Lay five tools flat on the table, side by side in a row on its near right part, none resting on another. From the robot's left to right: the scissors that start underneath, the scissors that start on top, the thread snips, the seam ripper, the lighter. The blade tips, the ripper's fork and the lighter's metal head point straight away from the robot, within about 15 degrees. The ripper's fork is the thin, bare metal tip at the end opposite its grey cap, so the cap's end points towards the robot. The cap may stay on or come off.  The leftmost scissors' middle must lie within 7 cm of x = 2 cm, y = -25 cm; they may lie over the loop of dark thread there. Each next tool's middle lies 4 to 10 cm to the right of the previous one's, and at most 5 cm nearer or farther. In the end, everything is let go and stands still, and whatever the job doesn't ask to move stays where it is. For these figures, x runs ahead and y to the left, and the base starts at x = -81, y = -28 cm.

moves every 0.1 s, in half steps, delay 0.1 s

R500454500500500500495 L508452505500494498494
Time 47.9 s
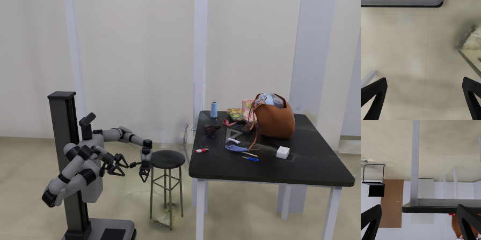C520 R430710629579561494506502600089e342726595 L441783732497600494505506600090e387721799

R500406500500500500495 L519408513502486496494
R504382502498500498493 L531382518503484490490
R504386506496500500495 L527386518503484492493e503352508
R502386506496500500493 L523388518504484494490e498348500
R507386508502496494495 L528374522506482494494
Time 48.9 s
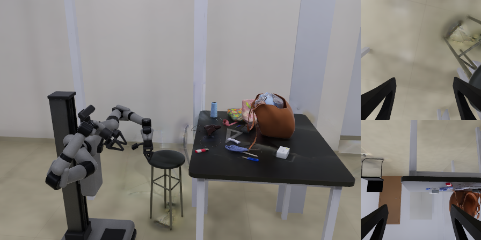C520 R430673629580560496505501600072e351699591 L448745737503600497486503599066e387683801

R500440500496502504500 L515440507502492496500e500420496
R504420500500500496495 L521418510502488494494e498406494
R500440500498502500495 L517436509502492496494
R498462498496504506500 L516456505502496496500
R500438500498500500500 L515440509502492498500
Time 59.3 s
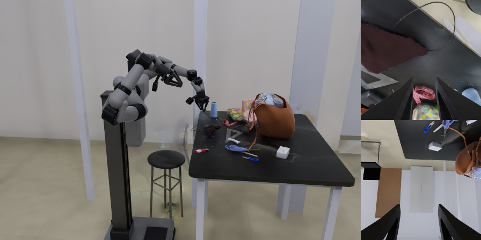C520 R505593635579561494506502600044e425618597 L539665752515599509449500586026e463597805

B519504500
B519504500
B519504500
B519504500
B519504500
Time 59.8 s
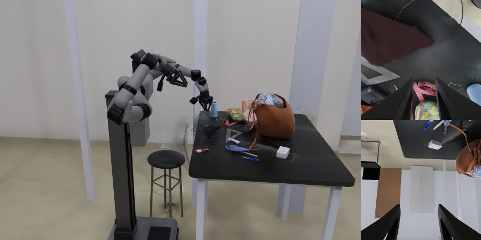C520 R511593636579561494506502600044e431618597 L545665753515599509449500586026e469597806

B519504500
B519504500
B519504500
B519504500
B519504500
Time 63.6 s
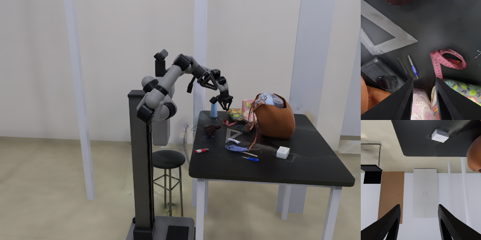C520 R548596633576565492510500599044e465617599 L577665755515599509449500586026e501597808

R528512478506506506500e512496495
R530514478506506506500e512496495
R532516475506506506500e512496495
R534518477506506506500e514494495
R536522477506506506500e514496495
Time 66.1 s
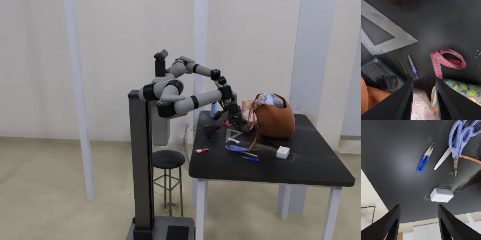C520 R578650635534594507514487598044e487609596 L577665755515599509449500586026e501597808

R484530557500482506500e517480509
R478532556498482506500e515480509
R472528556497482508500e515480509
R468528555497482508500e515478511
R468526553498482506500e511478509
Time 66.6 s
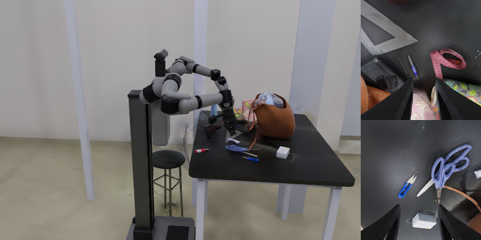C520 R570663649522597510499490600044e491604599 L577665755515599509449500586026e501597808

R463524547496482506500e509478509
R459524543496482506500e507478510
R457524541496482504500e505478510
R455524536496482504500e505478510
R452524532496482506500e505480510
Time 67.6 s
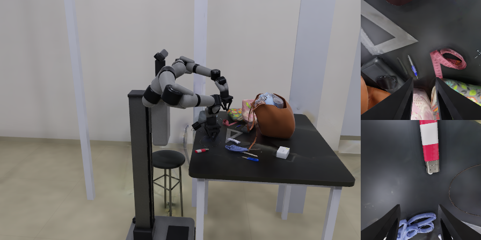C520 R545679663506600505472497596044e493596603 L577665755515599509449500586026e501597808

R461514511496488504500e498484506
R464510507496490504500e498484506
R466508507498490504500e498486506
R472506506498492502500e498488504
R476506506498492502500e498490504
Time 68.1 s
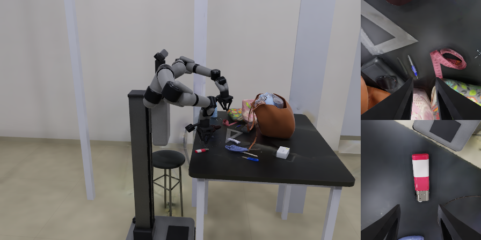C520 R534683664500600500464500593044e493592605 L577665755515599509449500586026e501597808

R480504506500494502500e500492504
R486502503e498494502
R492500503500498500500e500494502
R496498502e502496502
R500496502
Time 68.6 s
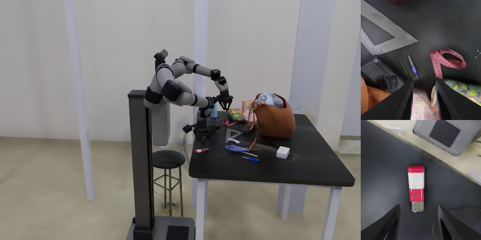C520 R531684665499600500461500592044e493591605 L577665755515599509449500586026e501597808

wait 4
R502502502
R504508502
R504512502502498500500
R504512502
R502508500
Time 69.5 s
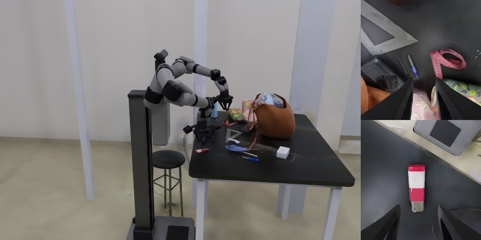C520 R532686665500600500460500591044e494592606 L577665755515599509449500586026e501597808

R502508500500498502500
R504510500
R504512502
R502508502
R502508500e506496506
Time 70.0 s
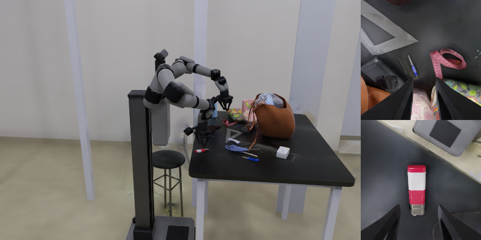C520 R533688665499600500459500591044e495594606 L577665755515599509449500586026e501597808

R502510500500498500500e508496505
R504510500
R504506502
R500508500
R498512498
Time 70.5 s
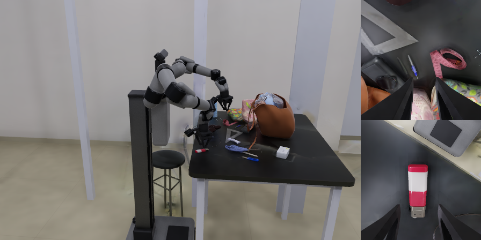C520 R534690665500600500458500591044e497594606 L577665755515599509449500586026e501597808

R498516500
R496512500
R496510502
R498512500
R496514500
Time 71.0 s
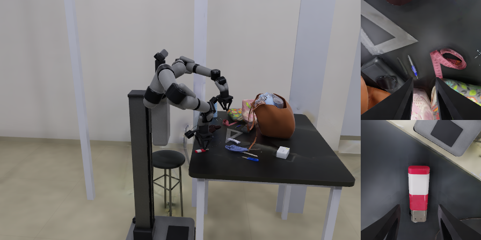C520 R534693665500600500458500591044e498596606 L577665755515599509449500586026e501597808

R496510500
R496510500
R496512500
R496514500
R496512500
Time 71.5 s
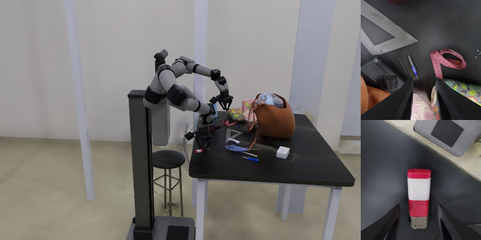C520 R534695665500600500458500591044e498597607 L577665755515599509449500586026e501597808

R498512500
R496512500
R496512500
R496512500
R500500500
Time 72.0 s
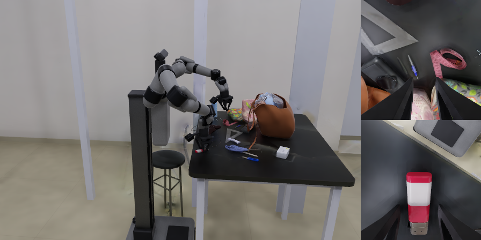C520 R534697665500600500458500591044e499598607 L577665755515599509449500586026e501597808

hold
R498500498
hold
R500500498
R498500498
R498500498500500500460
R498500498500500500460
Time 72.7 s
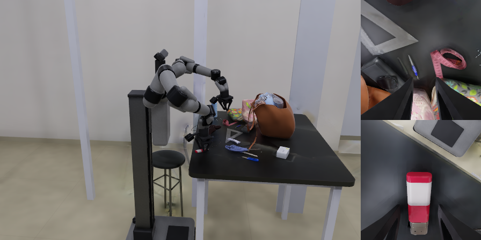C520 R534697665500600500458500591036e499598607 L577665755515599509449500586026e501597808

R498498500500500500471
R498498500500500500478
R498500500500500500478
R500500500500500500478
R500482500
R498464500
R500440498
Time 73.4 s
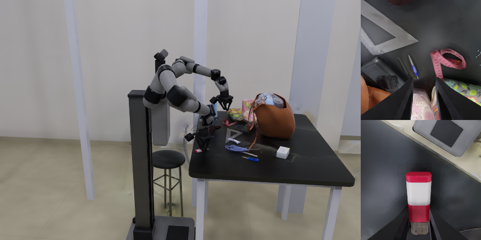C520 R534694666499600501458499591022e498597607 L577665755515599509449500586026e501597808

R502426496
R508450493
R510482493
R500500496
hold
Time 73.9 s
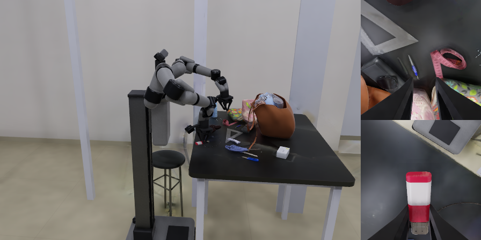C520 R534685666500600501458499591022e495591607 L577665755515599509449500586026e501597808

hold
hold
hold
hold
hold
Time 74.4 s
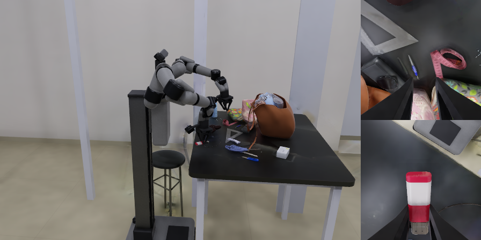C520 R534685665500600501458500591022e494590606 L577665755515599509449500586026e501597808

hold
R506498475500508500490
R514498451500516500490
R519498430500522500490
R524496428500522498490
R519498434500520498490
R519498434500520498490
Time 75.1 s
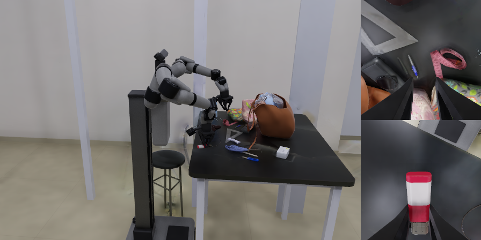C520 R538685650500600500474500596022e489588605 L577665755515599509449500586026e501597808

R521498432500520500490
R521496434500520500490
R519500436500520498490
R519502434500520498490
R519502436500520498490
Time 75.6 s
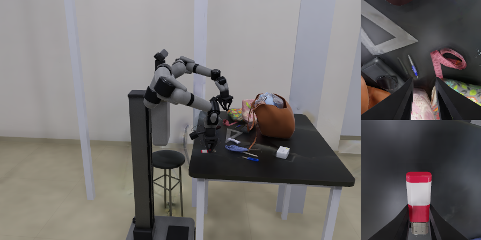C520 R542685636500600500489500599022e485587604 L577665755515599509449500586026e501597808

R518510442500518498490
R516518451502516500490
R515518457502516500490
R513512467500512498490
R513506483500506498490
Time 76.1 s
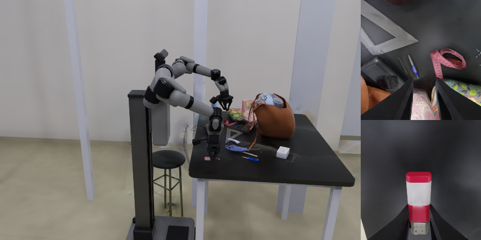C520 R544689621498600499506501600022e485588603 L577665755515599509449500586026e501597808

R510510493502504498490
R510516499
R508518501502502496490
R508514499
R508510499500502498490
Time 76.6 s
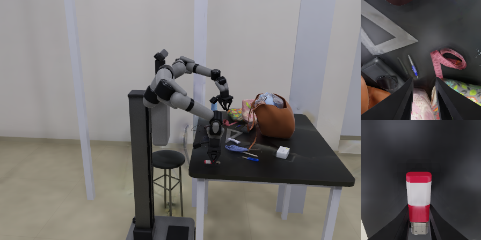C520 R545693620499600499508501600022e486590603 L577665755515599509449500586026e501597808

R506510502
R506512502
R508512499500502498490
R508506497
R506500502
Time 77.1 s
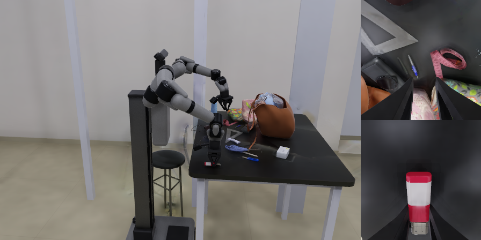C520 R545696620499600500510500600022e487591603 L577665755515599509449500586026e501597808

R506498502
R508498499
R508498499
R506498502
R504498500
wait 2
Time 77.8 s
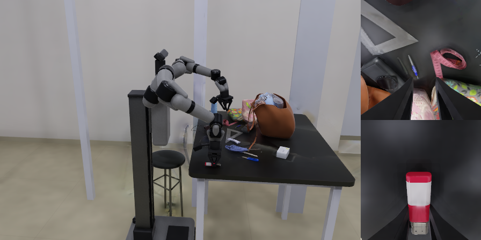C520 R546696620499600500510500600022e487592603 L577665755515599509449500586026e501597808

hold
hold
R500498500500500500516
R500498500500500500516
R500500500500500500515
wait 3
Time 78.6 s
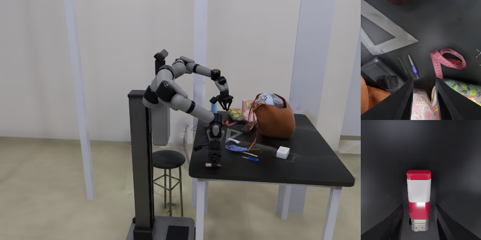C520 R546696620500600499510501600037e487591603 L577665755515599509449500586026e501597808

hold
R506472506
R513446511
R534450527500498496500
R551468540500498494500
R554482552502496496500
R537488535
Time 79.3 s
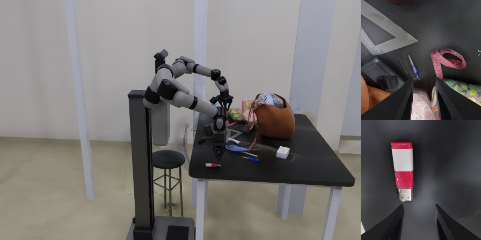C520 R553688625502600499509501600037e489590604 L577665755515599509449500586026e501597808

R539492531
R549494536500500498500
R558494552502496496500
R540496543
R539496535
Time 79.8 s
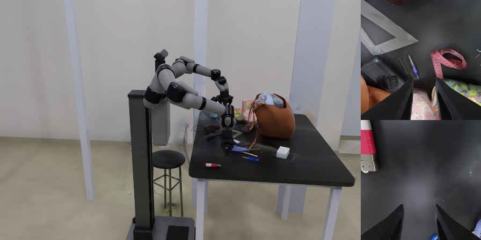C520 R565687636505600500506499600037e499594607 L577665755515599509449500586026e501597808

R547498536498500498500
R558496550500496496500
R540496545
R537498537
R545498537500500498500
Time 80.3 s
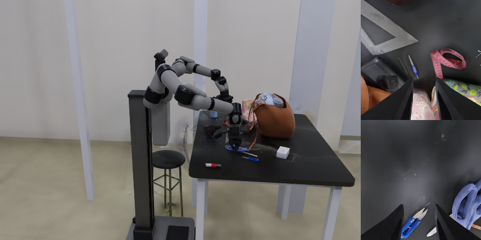C520 R577687645507600500505500600037e508598611 L577665755515599509449500586026e501597808

R556496550
R535498543502496498500
R533502540
R539502535500498500500
R543500543502496498500
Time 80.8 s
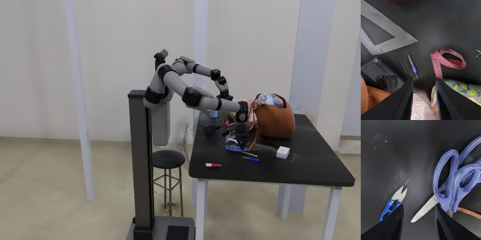C520 R589686653510599500505500600037e517602618 L577665756515599509449500586026e501597808

R533498540502494498500
R518502521
R513502515
R515502511
R515500513
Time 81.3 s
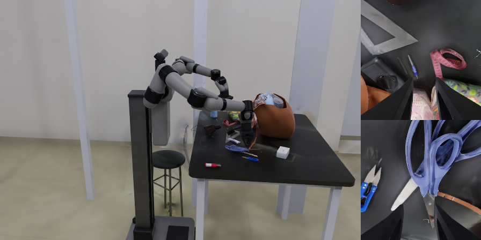C520 R597686660512599501504499600037e523605624 L577665756515599509449500586026e501597808

R509500515
R507500510498498500500
R506500506
R509500507
R508500505
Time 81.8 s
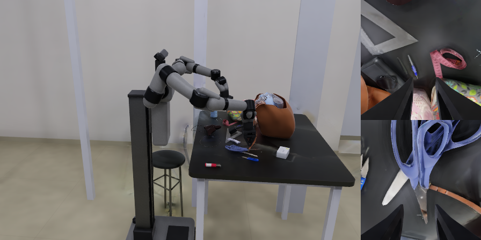C520 R600686663512599501503499600037e526606627 L577665756515599509449500586026e501597808

R504500506
hold
hold
hold
hold
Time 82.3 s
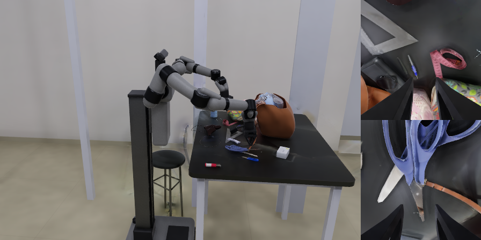C520 R601686665512599501503499600037e527607629 L577665756515599509449500586026e501597808

hold
hold
hold
R500512498500496500500
R498526496500494500500
R494538502
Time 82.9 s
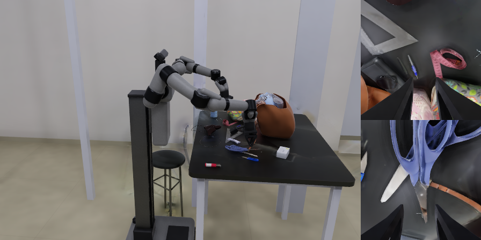C520 R601687663512599499501501600037e527608629 L577665756515599509449500586026e501597808

R494540506502496502500
R499530508
R499520508
R501510508
R500504506
